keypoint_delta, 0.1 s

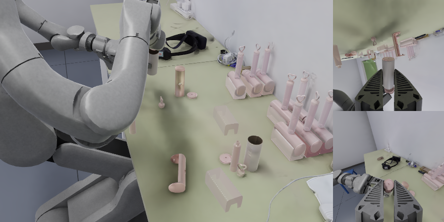R -40 444 1046, 9 53 84, 97 14 -19, 36. L -53 523 1071, 88 5 -47, 47 -21 86, 41. Camera 677, 0 57 82, 100 0 0

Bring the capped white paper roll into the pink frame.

R497505497517503496483498503 L500500500492504487507497514
